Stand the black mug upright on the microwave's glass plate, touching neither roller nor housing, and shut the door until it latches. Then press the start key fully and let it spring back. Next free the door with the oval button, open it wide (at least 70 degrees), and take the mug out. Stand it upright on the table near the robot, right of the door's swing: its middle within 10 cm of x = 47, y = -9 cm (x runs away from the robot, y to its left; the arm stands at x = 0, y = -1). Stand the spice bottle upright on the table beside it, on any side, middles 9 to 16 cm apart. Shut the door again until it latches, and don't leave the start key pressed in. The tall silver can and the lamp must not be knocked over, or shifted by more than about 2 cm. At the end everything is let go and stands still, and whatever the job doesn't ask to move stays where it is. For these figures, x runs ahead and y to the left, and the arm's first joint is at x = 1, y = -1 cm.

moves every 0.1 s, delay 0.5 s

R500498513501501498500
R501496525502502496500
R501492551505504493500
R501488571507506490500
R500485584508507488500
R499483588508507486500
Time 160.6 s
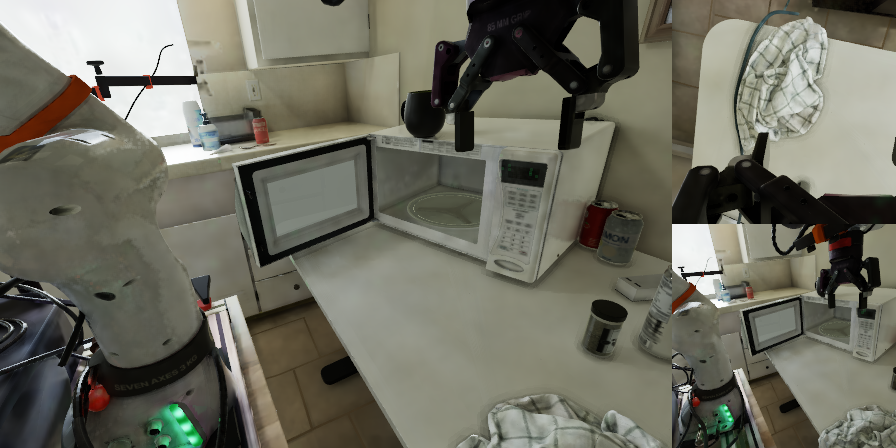C524 R535520321500599483445515582089e416440318

R498483588508508486500
R498484587509508486500
R499485586509509487500
R500485585509509487500
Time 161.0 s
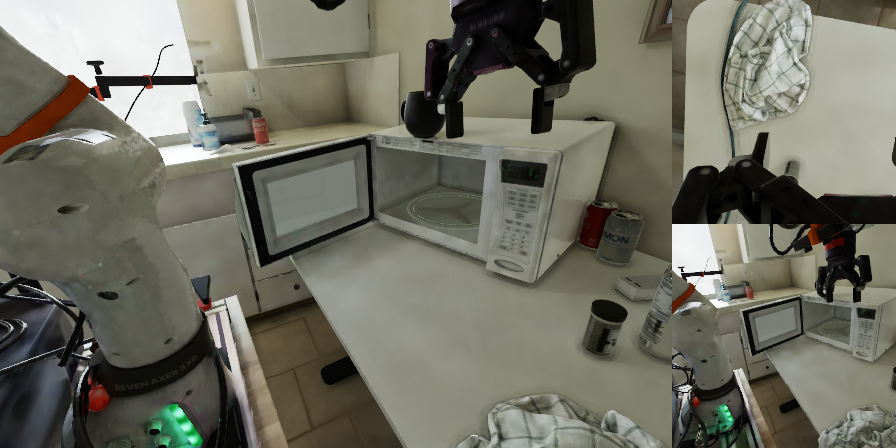C524 R537518339507599488449514585089e415441318

R501485586509509488500
R503485587509508488500
R506485589509508488500
R508484591509508489500
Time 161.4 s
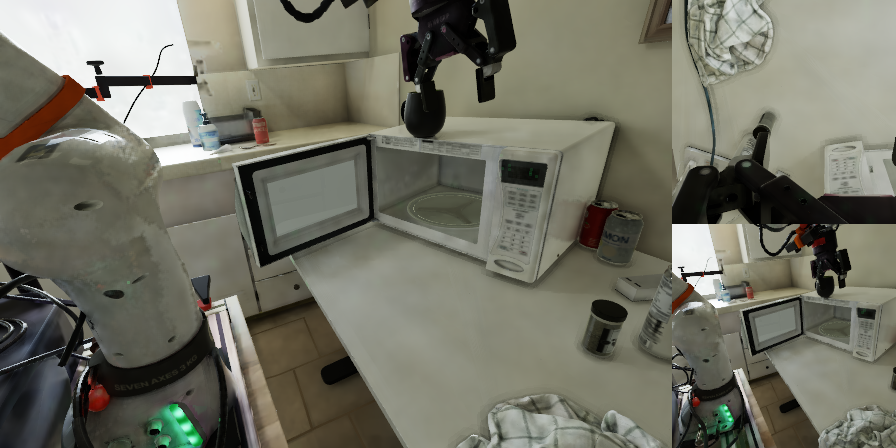C524 R537513367521598494456515589089e414441319

R509484592509508489500
R511483591508508489500
R513483591508509488500
R515482590508509488500
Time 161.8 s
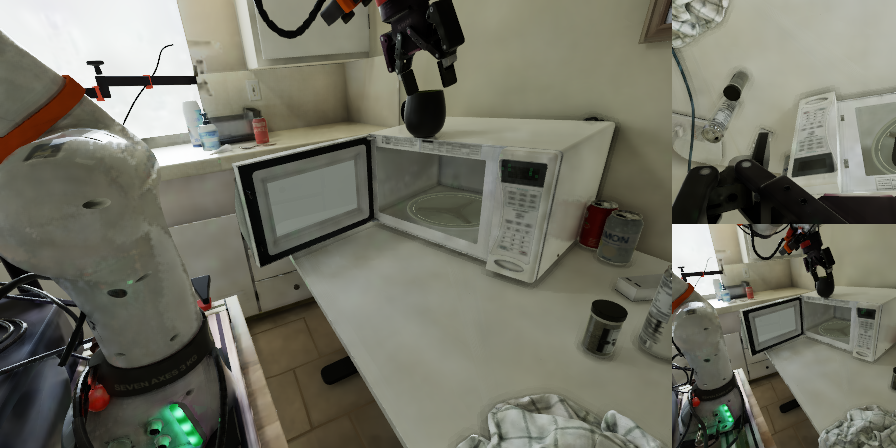C524 R536508396536593502465512593089e416440324

R516483587508509489500
R516483585508508489500
R517485575508507491500
R516486566507506493500
